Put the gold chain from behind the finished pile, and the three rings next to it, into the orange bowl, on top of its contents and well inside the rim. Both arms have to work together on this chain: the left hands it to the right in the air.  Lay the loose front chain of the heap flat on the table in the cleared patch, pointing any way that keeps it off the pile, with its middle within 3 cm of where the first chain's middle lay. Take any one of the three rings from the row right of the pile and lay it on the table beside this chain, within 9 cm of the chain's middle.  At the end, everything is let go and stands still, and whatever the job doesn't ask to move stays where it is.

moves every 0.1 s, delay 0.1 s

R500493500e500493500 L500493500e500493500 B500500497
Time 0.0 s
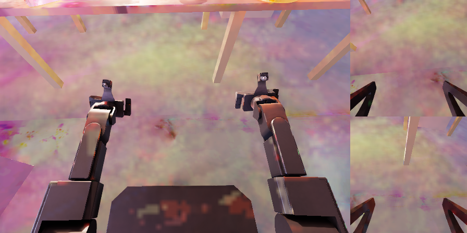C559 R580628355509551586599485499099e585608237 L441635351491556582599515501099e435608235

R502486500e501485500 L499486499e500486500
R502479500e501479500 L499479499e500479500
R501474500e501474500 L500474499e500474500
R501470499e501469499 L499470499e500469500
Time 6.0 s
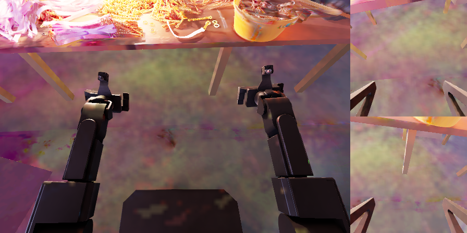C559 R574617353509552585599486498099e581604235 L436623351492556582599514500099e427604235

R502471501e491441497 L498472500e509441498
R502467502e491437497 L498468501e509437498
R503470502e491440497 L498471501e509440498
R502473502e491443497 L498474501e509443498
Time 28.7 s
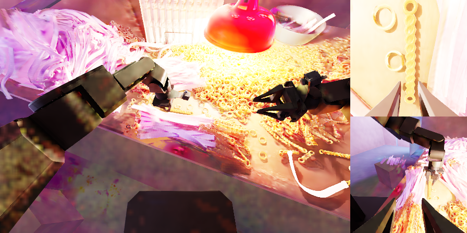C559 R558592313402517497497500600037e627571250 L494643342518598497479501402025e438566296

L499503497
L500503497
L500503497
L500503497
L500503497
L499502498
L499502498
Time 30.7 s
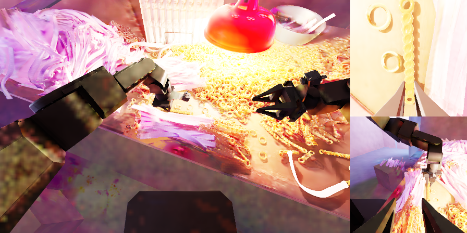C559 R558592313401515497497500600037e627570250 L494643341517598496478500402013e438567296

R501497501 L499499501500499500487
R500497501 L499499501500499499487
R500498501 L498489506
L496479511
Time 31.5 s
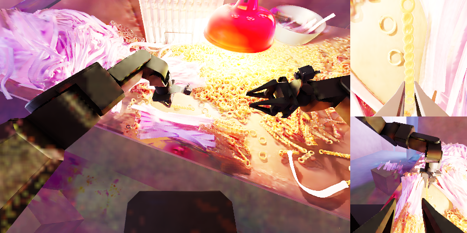C559 R553589316401511500500499600037e628568253 L494635341517598494480497402013e436566296

R461487507500499508500 L510468496501498481490
R464490502499498507500 L515468489500497474490
R481495501500499504500 L517470482498496471490e472513478
R493498500 L519469481498496471490e476514477
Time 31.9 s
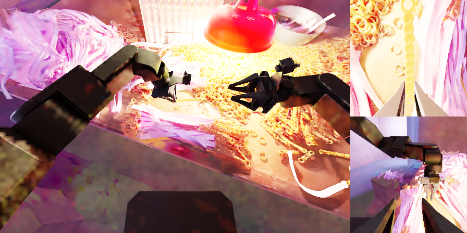C559 R538583318400501499499501600037e624569260 L502622338547588494484502401013e428569291

R497500501e502494504 L519467482500497472490
R497499501e503492505 L521467480499496470490
R498502499 L521469479499496471490
L518469480499496472490
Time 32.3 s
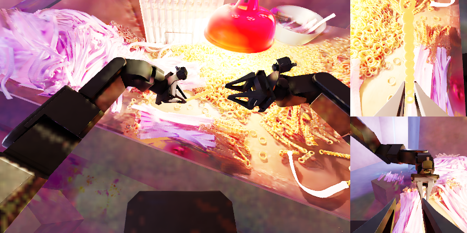C559 R536582318400499498498500600037e624568261 L511610330580560495491503400013e423578280

L518468482499496472490
L520468482499496472490
L521472483499497475490
L520474483500498478490
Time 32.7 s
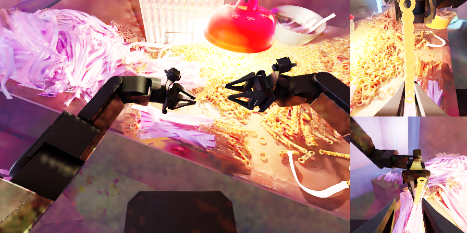C559 R536583318400500498498500600037e624568261 L517601323596529499498501400013e423587269

L513479490500498484490
Re504493502 L509482493500499489490
Re504493502 L505487498501499494490
L502491500502500498490
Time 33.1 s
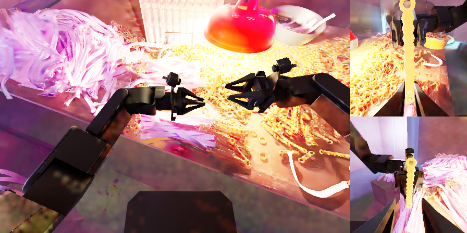C559 R536583318400499498498501600037e625567261 L524595318600505501501498400013e428594262

R499497501 L501494501
R499498501 L500494501
R499498500 L501494501
R499498500 L501494501
L500494501
L500495501
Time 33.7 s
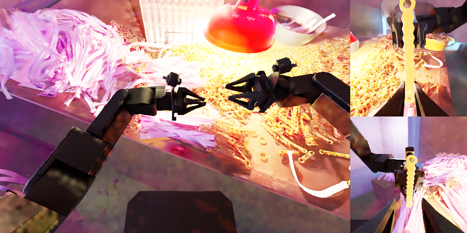C559 R536583318400500498498500600037e625566262 L524594318600504501501499400013e428594262

L501496501
L500497502
L500497501
L500498501
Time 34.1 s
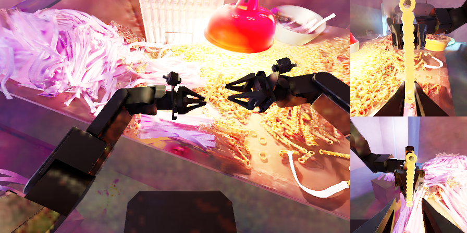C559 R536583318400499498498500600037e625566262 L524594318600503501501500400013e429594262

hold
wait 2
R491500501
R483500502
R484498500
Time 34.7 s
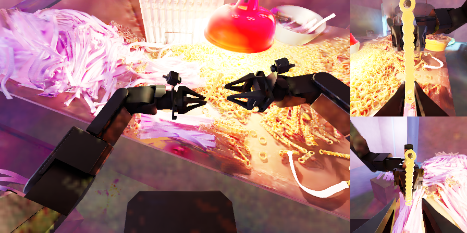C559 R535584318400501499499500600037e625566262 L524593318600503501501500400013e429594262

R482497499
R483498500
R483498500
R484498499
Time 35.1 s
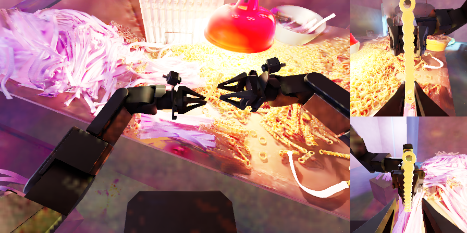C559 R530584319400501499499500600037e623567264 L524593318600503501501500400013e429594262

R489498500
R490498499
R489497500
R488497500
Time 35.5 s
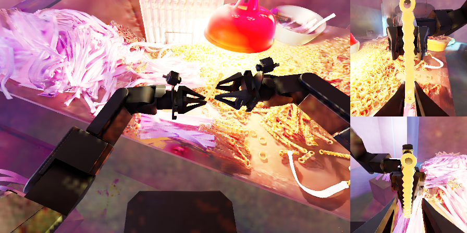C559 R527584319400501499499500600037e621568265 L524593318600503501501500400013e429594262

R487498500
R490498500
R493498499499499501462
R495498499499500501462
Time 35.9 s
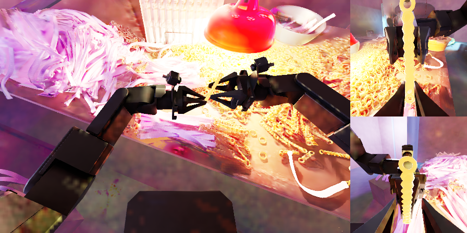C559 R525583319400501499499500600030e620569266 L524593318600503501501500400013e429594262

R496499500500500500477
R497499500500500500487
R497499500500500500487
R497499500500500500487
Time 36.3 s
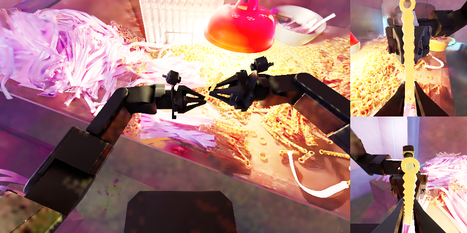C559 R524583319400501498498501600013e620569266 L524593318600503502502500400013e429594262

R497499500
R498500500
R498499500
R497499500
R498500500
R498499500
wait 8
L501500500500500499529
L501500499500500499529
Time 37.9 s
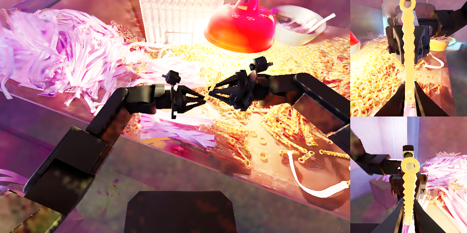C559 R524583319400501499499501600013e620569266 L523593319600504502502500400013e428594262

L501500499500500500524
R504501499 L499501500500500500506
R505501500
R504500500
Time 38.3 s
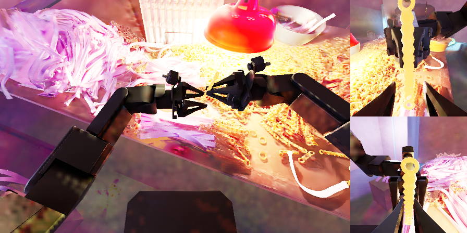C559 R522583319400500498498501600013e619570266 L524593318600503502502500400041e429594262

R504500500
R517500500 L484500500
R530500500 L469499500
R552504502499502496490 L443499501500499503500
